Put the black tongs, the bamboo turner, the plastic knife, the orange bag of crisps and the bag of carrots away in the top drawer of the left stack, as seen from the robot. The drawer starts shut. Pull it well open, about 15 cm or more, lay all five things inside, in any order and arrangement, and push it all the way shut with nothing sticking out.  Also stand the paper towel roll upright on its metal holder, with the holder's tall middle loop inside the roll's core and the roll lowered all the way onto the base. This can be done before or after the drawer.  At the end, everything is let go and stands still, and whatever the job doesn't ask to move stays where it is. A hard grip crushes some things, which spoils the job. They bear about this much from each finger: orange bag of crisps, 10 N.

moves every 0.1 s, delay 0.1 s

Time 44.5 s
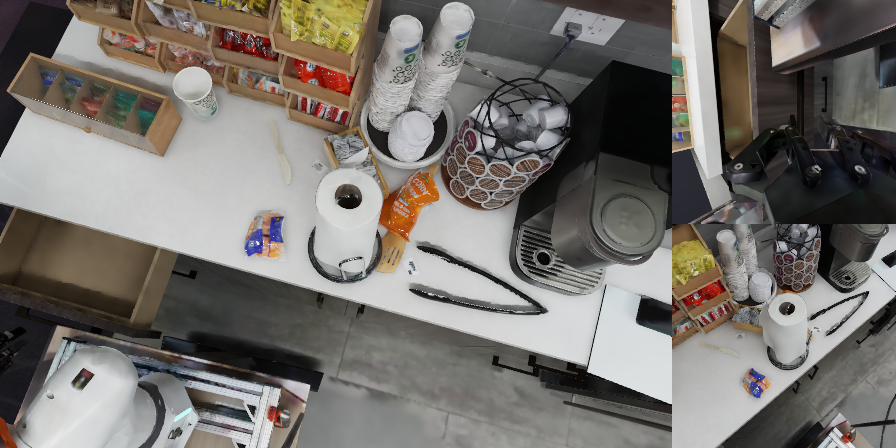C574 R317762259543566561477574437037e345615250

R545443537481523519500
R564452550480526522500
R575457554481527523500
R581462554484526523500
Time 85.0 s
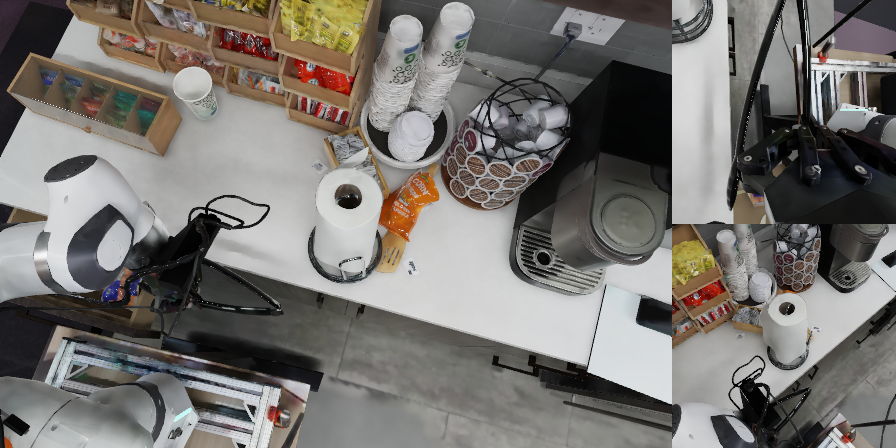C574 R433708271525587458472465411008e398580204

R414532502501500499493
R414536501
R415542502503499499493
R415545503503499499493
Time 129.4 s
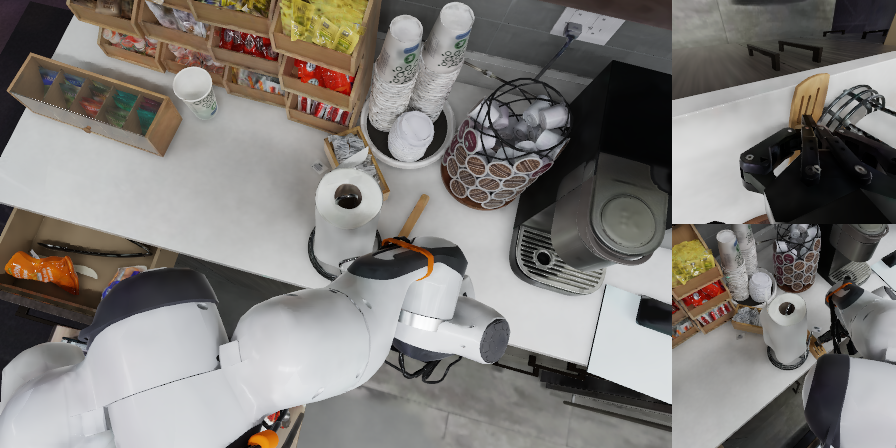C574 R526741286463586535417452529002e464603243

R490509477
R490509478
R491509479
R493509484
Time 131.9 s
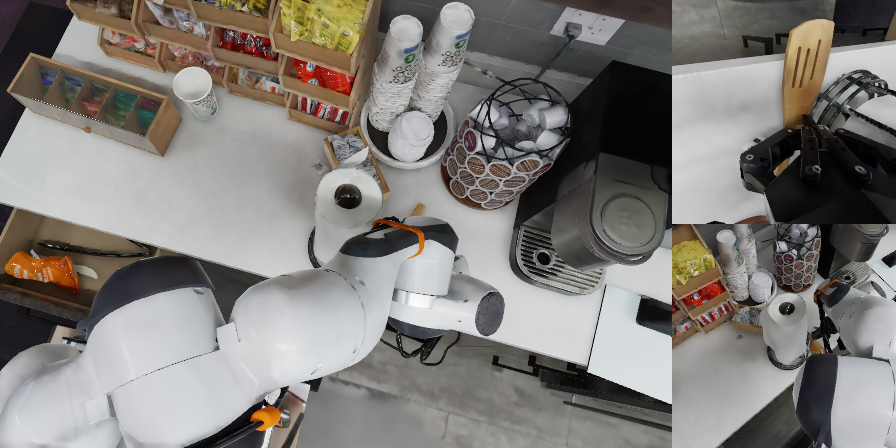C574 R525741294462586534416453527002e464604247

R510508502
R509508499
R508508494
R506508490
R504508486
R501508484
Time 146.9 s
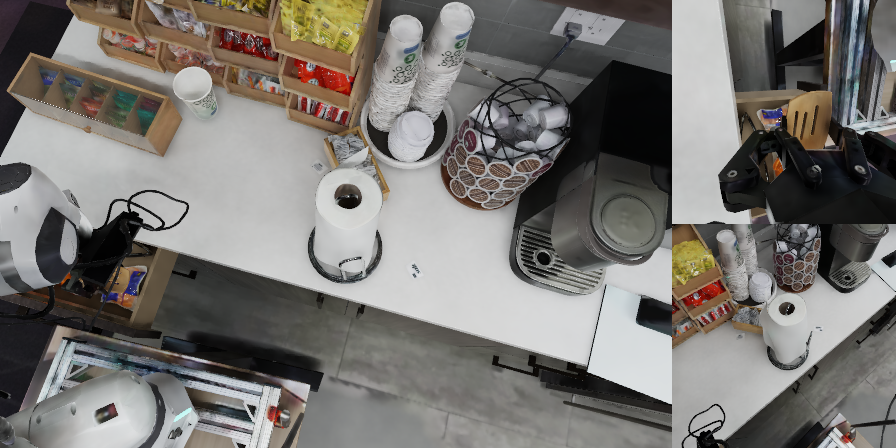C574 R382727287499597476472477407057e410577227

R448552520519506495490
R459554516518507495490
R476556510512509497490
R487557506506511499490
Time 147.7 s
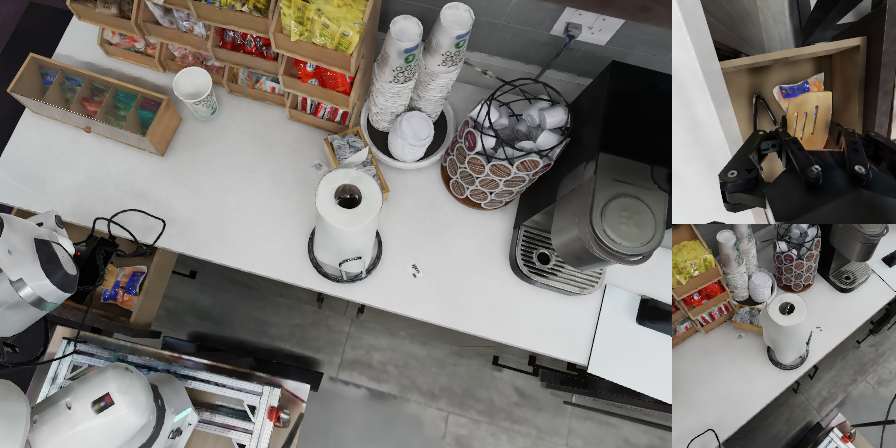C574 R364756294503600498457500410057e386589259

R499546505501508503490
R500545504502507503490
R499542503502505504490
R498540501502504504490
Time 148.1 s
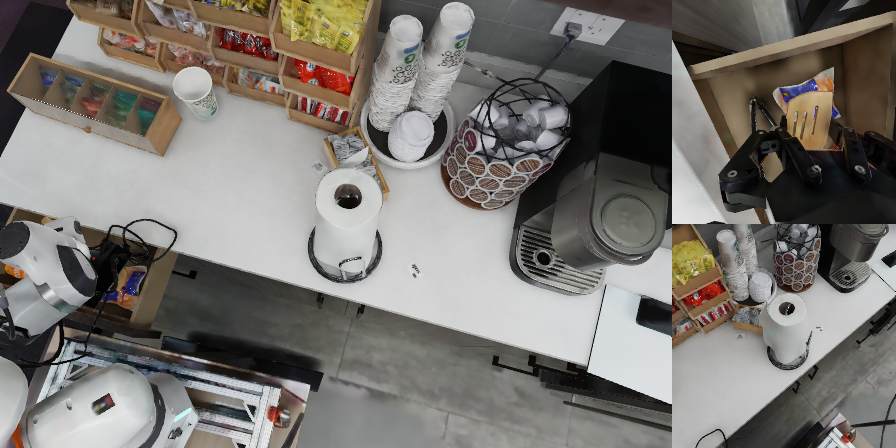C574 R363768295501600500451500413057e379600271

R498533500501503503490
R498526500501503503490
R498516501501502502490
R498508501
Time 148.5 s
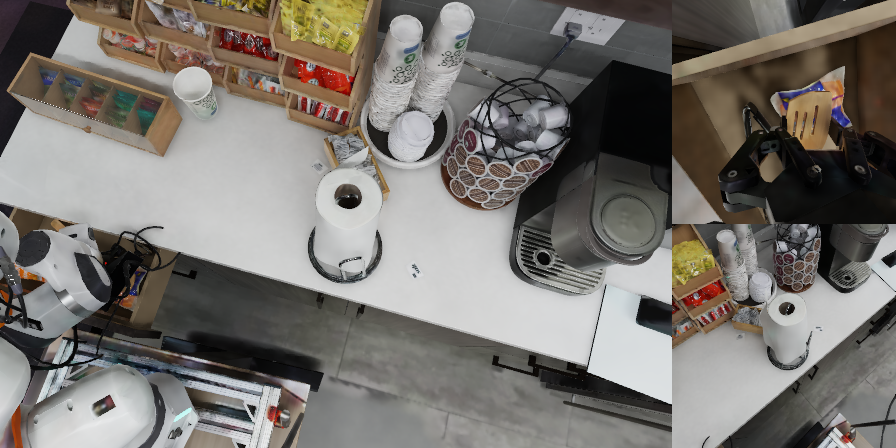C574 R363778295498600501450500414057e375609279

R498502501
R498499501
R498498500
R499499500
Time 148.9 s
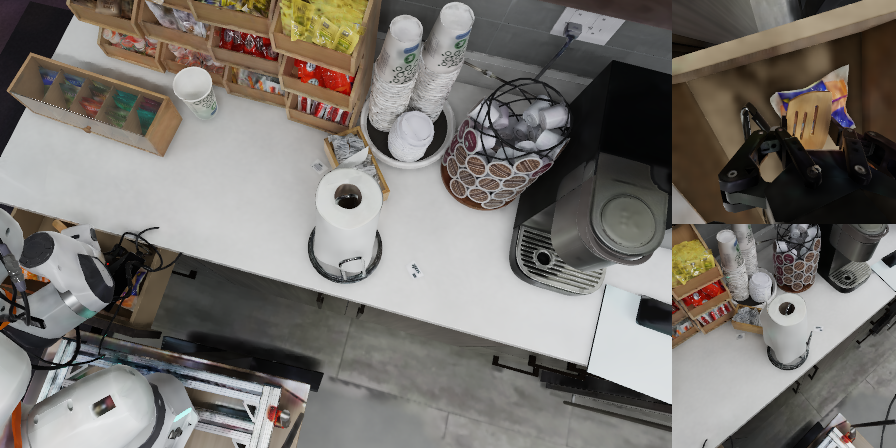C574 R363779296498600502450500414057e374612280

hold
hold
hold
hold
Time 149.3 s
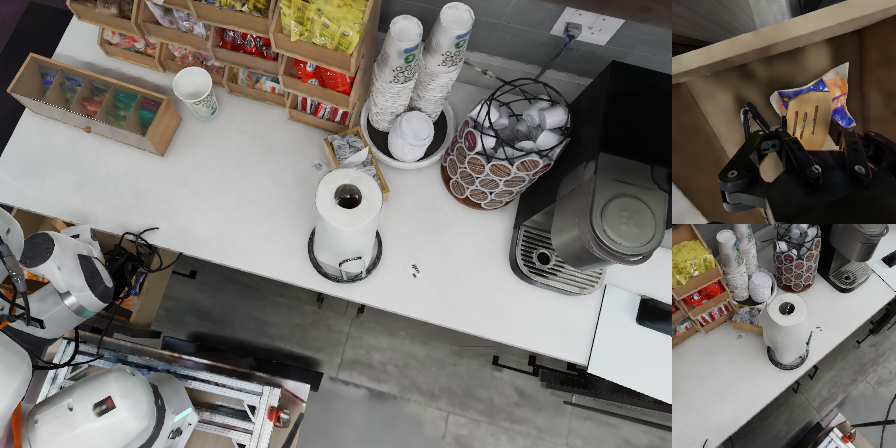C574 R363779296497600502448500414057e375612281

hold
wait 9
R500499500500500500517
R500499500500500500517
R500488500500500500517
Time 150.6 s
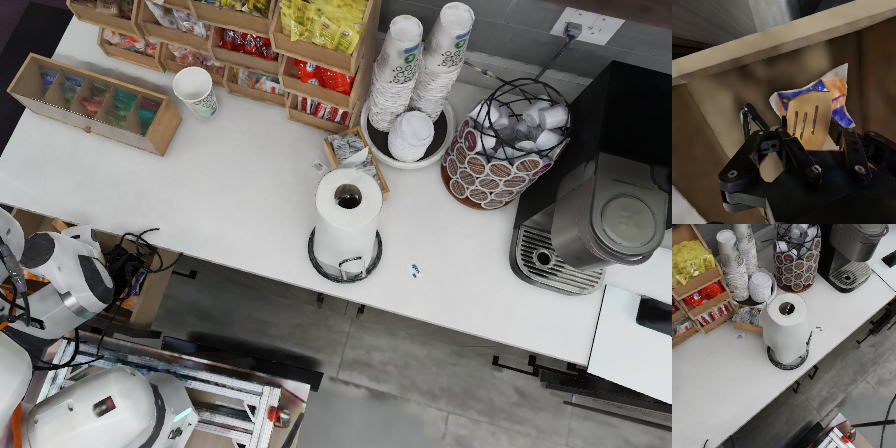C574 R363779295497600502448500414060e375611280

R500478500500500500511
R497457496
R494438492499500499500
R483426477496500497492
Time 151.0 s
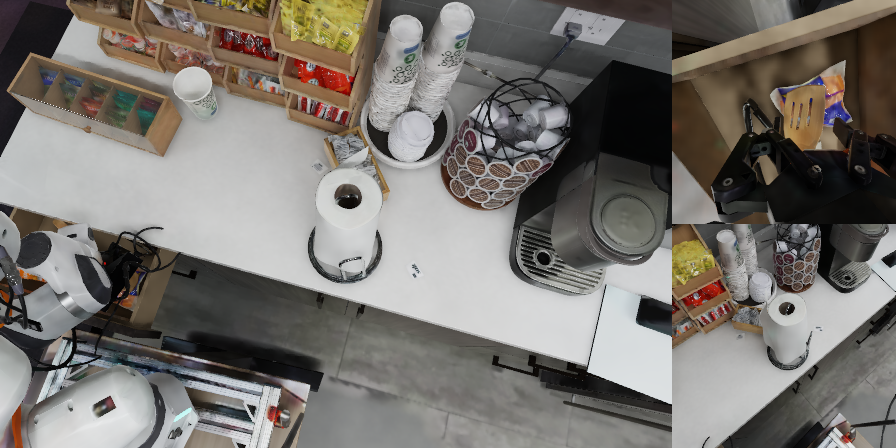C574 R362775296496600503448501414074e376607277

R472419464494500496492
R461421451495499493481
R455425444496498491488
R451438439500496486471
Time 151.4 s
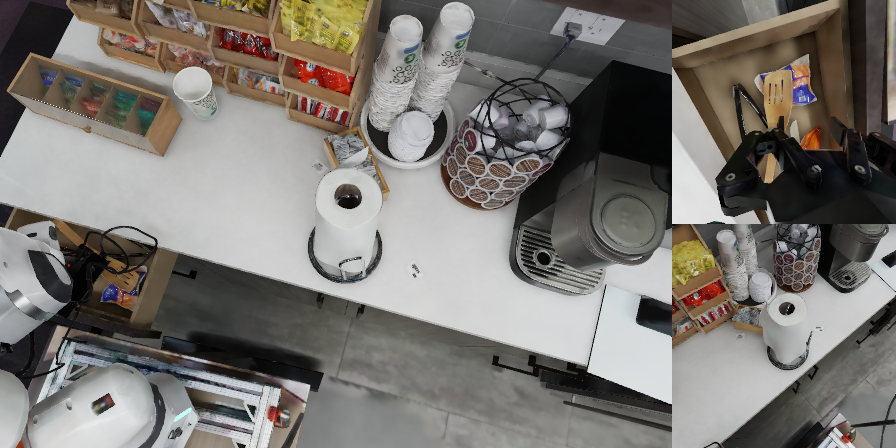C574 R352756288499600498450498414059e383591259

R450450439503495483481
R452466446510493480463
R453478457516492479473
R455494473523493478471
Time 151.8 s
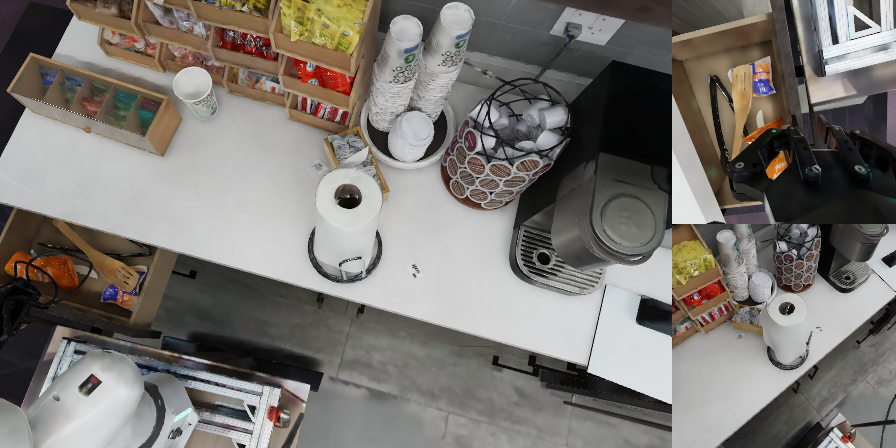C574 R337743268514599501456508410028e384583240

R456507485529493478481
R460521500534495479487
R462532510537496480500
R465538519539497482500
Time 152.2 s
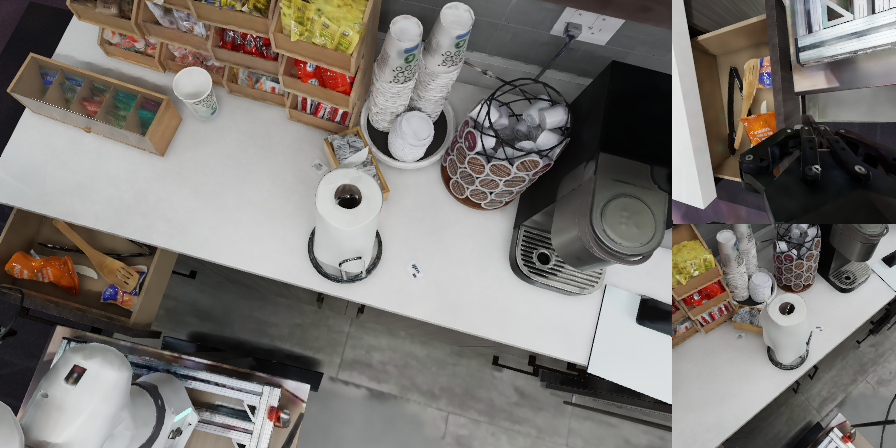C574 R326742260532590528468539413002e373586235

R466541525540497484500
R468542529538497486500
R470542532536497488500
R475541534529498491500
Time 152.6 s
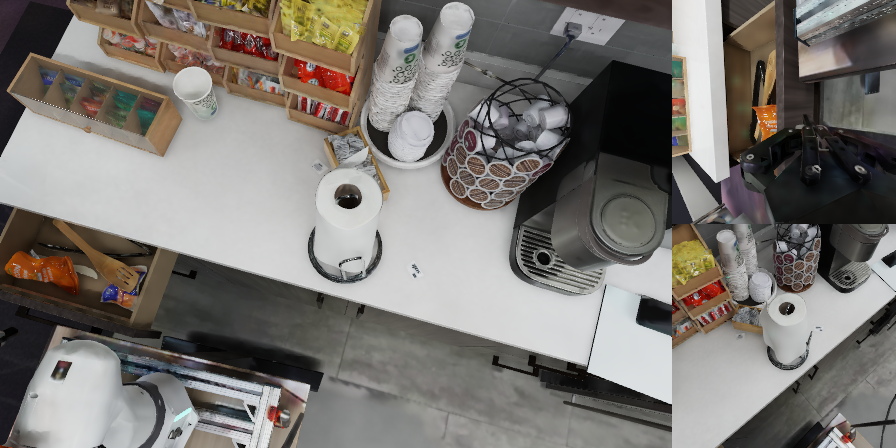C574 R320752262544570557480569430001e351601231

R479540536524498494500
R484532533517499497500
R487523530512499499500
R488510523509499499500
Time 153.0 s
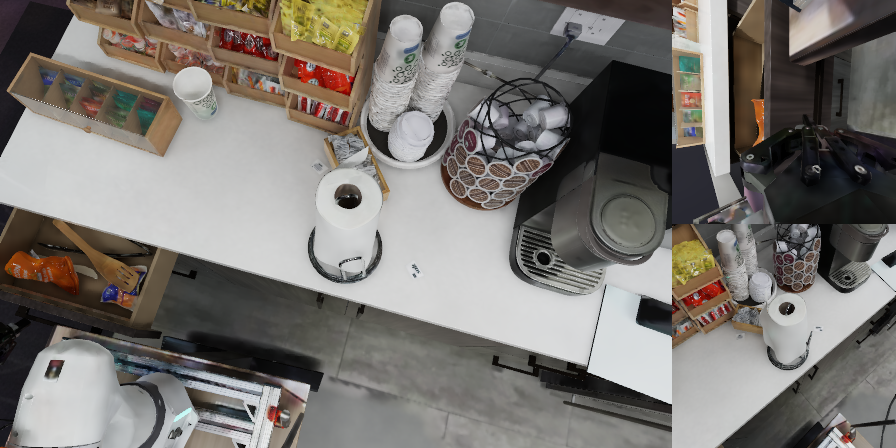C574 R318765268547556568485581443001e337618228

R489501518508498500500
R489495513507498500500
R490493512507498500500
R491493511507498500500
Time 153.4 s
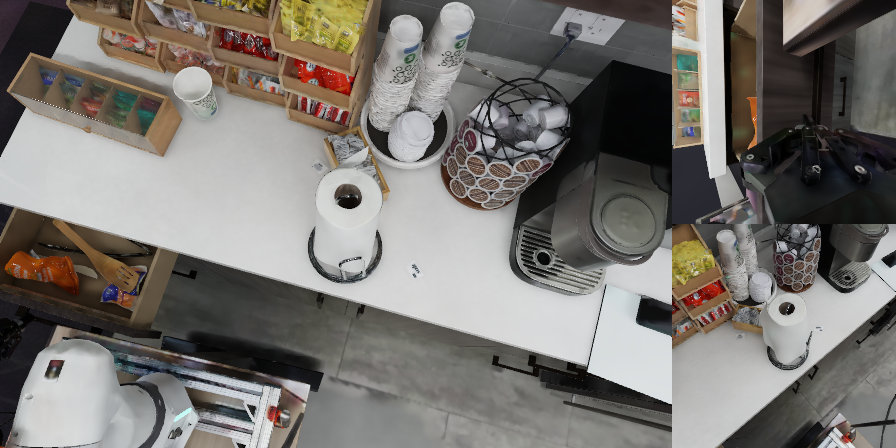C574 R317768270548555568485582444001e335622228

R492493511506498500500
R493495509505498500500
R496498506504499500500
R498499503
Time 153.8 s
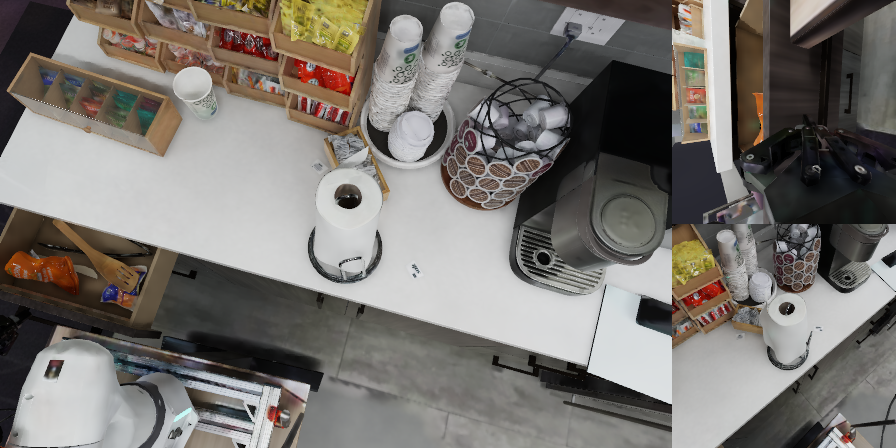C574 R315766273547552571486584448001e335623228

hold
hold
hold
hold
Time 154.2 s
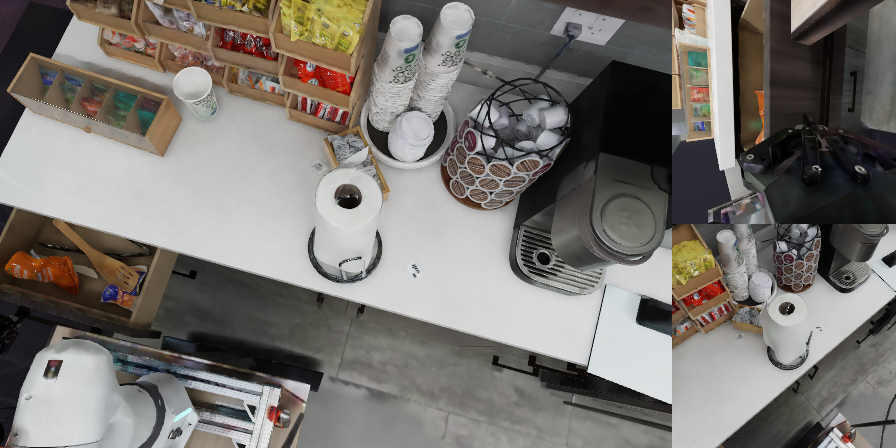C574 R315766273547551573486585449001e334624227

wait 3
R502500504
R503500508
R504500513
R505501516
R509502524
R512502535
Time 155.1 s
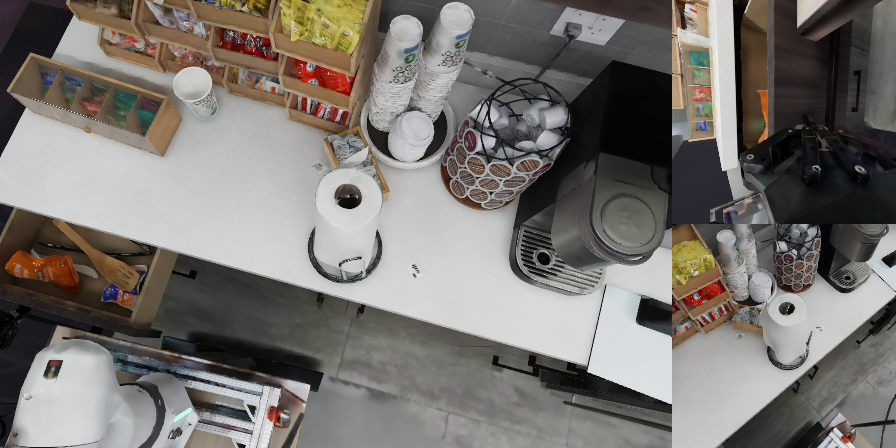C574 R315766276547550573486586450001e334624228

R516502550
R519502560
R520502565497500500500
R521502566496500500500
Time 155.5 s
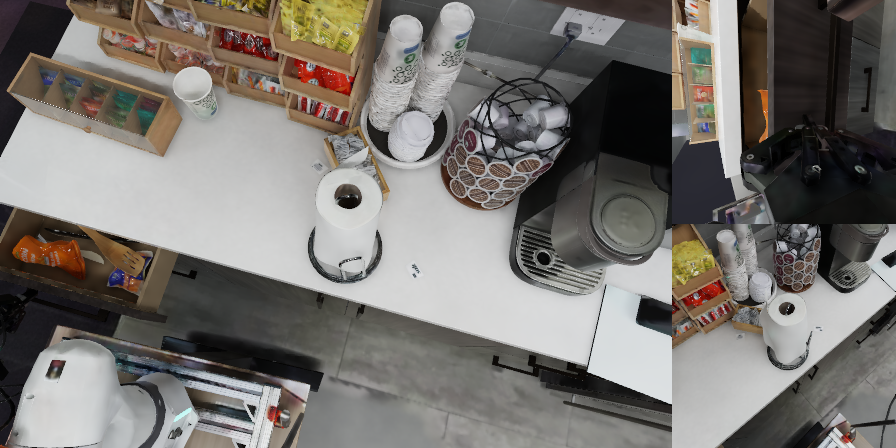C574 R318766288547549574486587452001e335624232

R521502564496499500500
R520502562496499500500
R520502559496499500500
R519502558496499499500
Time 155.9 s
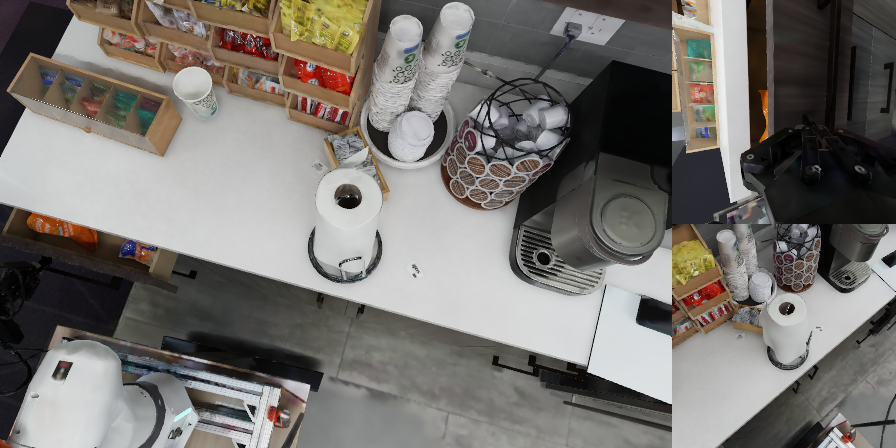C574 R323766307547549574486586452001e336624240

R518502554496500499500
R517503551497500499500
R513504542497500499500
R511505534497499499500
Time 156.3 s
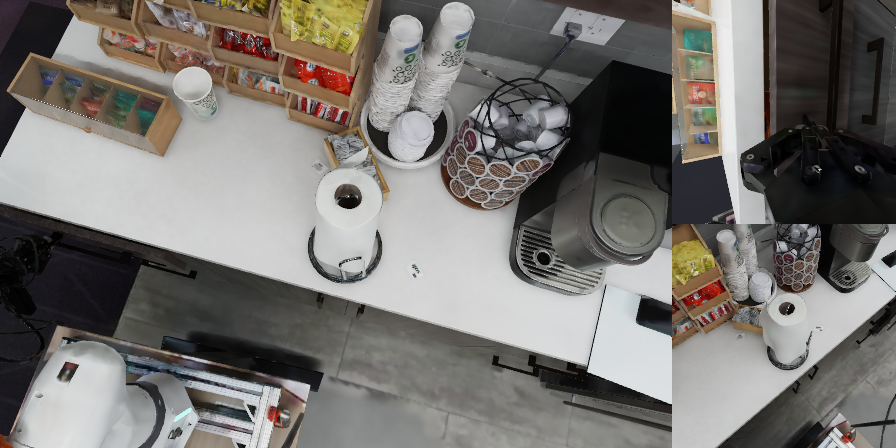C574 R328765322547549573486586451001e338624247

R507506524497499500500
R505507517497499500500
R504507514496499500500
R504507513496500500500
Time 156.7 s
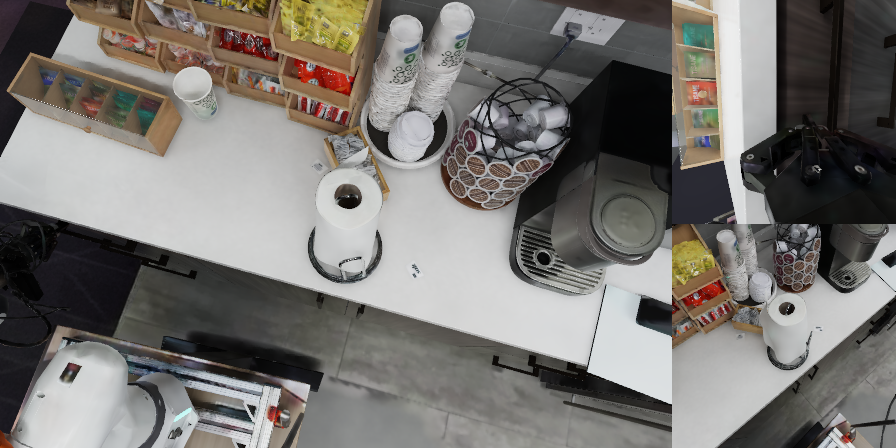C574 R330765329547549574486586452001e339625250

R503507511496500500500
R503507509496500500500
R503506508497499500500
R503506508497499500500
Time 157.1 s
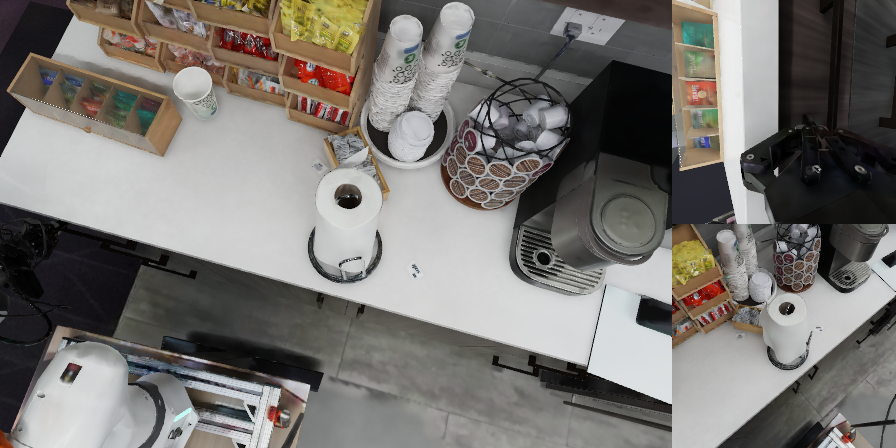C574 R330765330547549573486586451001e339625250

R503506508497499500500
R503506508497499500500
R503506508497499500500
R503506508497499500500
R501505500497499500500
R498503492497499500500
R495496478497499500500
R491490465497499500500
R489481452497500500500
R491472444
R494467443498502500540
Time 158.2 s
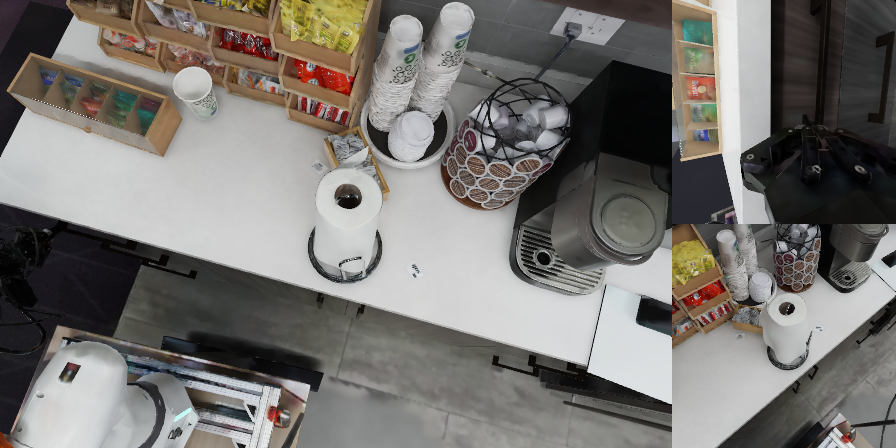C574 R326764323545550574487586451001e339623248

R497466445497502500540
R501469453497502500540
R503473459497502499540
R506479469497502499540
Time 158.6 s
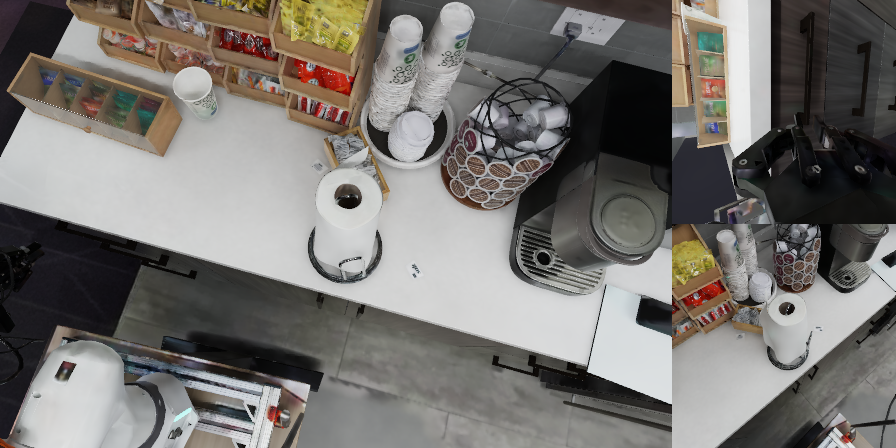C574 R321756309545550574486586451027e341616242

R507483475497502499540
R508488482497501499540
R509492487497501499537
R509494490497501499528
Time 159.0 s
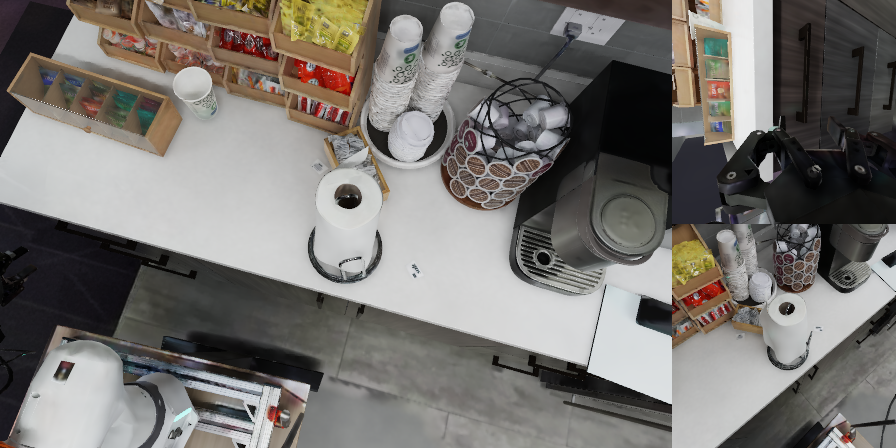C574 R320753304545550574486586451066e342613239

R509494491497502499518
R508494491497502499508
R508494492497502499500
R506494493
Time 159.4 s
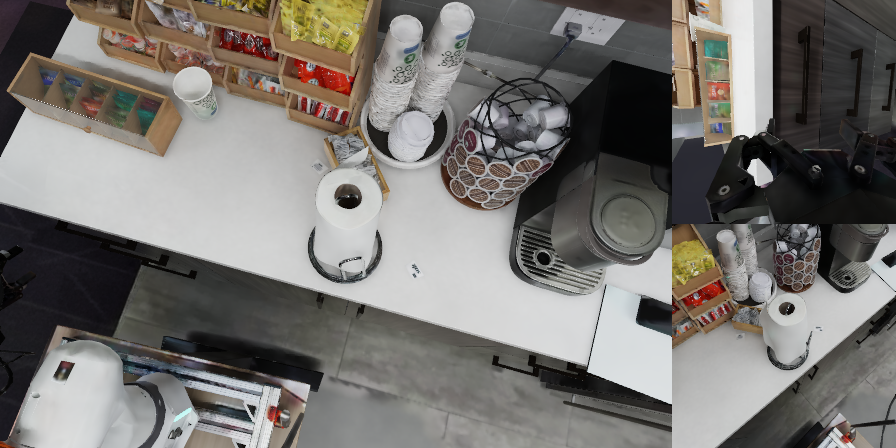C574 R321753303546550574486586450088e343612239

R505496495
R503498498
hold
hold
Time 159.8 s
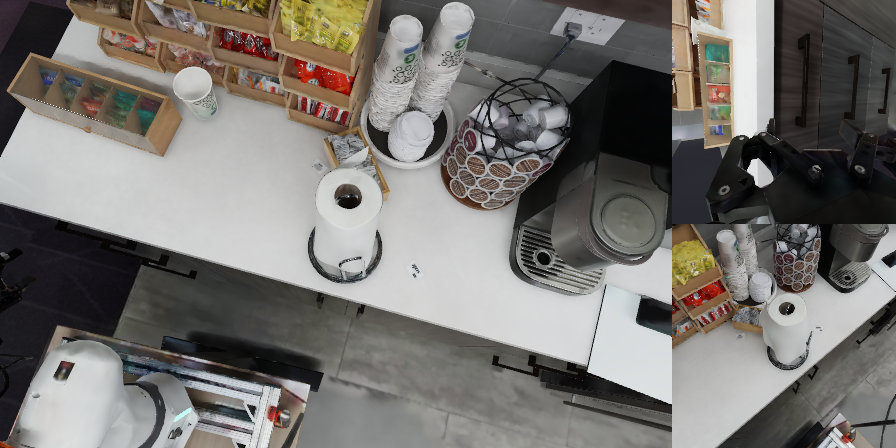C574 R323751301546551572486585449088e344610239

R500502501
R499502501
R499502500
R498502500
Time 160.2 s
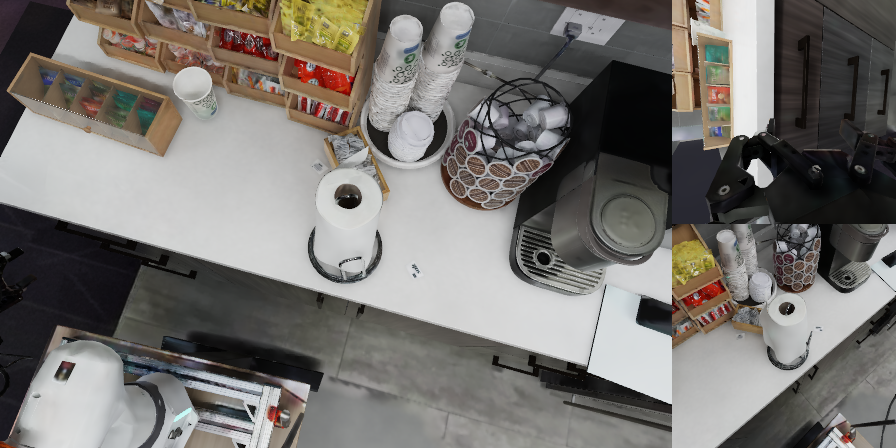C574 R323751302547551572486585449088e344610239

R498502500
R498501501
R499501501
R499501501
R499501501
R499501501
R499501501
R499501501
R499501501
R499501501
R499501501
R499501501
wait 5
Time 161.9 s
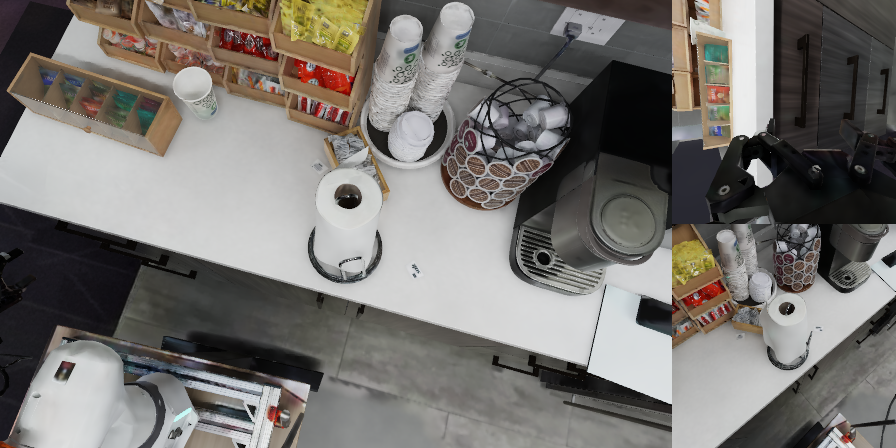C574 R323751301547552572486585448088e344610239

hold
hold
hold
hold
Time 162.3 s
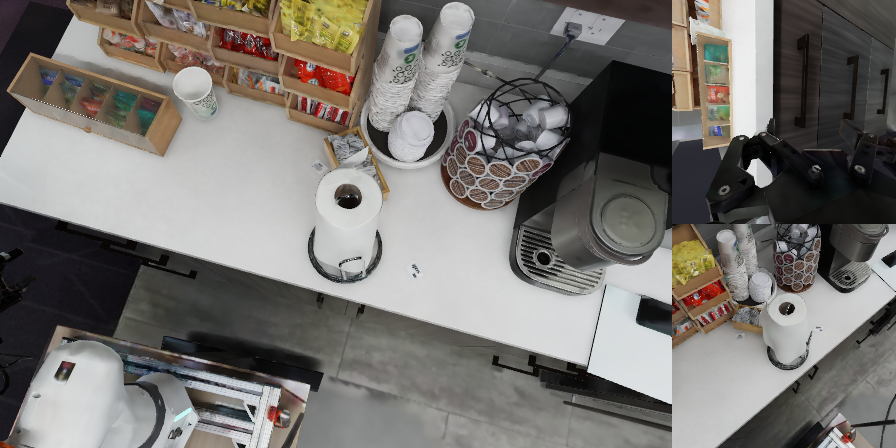C574 R323751302547551572486585448088e344610240

done
